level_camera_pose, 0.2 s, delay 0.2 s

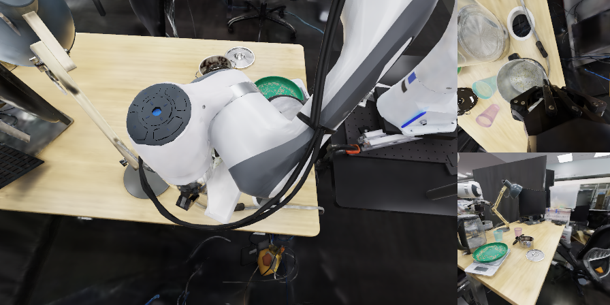R -69 524 159, 1 100 8, -43 7 -90, 4. Camera 639, 0 90 44, 100 0 0
R483631290501600508457507410004

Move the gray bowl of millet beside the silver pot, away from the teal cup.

R484629290504600507458508409000
